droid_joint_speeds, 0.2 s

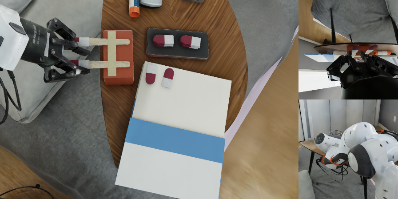R joints 15 4 -38 -124 -50 138 95, 533 -322 46, 9 -63 -77, 99 14 0, 41. Camera 299 -480 629, 27 0 -96, 10 -99 3

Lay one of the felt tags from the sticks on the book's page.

[0.00, 0.00, 0.00, 0.00, 0.00, 0.00, 0.00, 0.52]
